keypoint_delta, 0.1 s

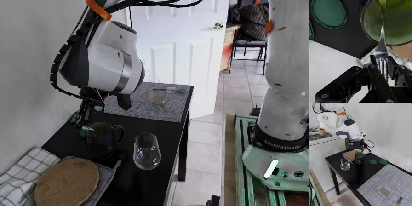R -262 403 524, -53 85 1, 15 11 -98, 23. Camera 542, -3 54 84, 100 5 0

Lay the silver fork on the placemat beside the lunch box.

R500448492503504477496498522
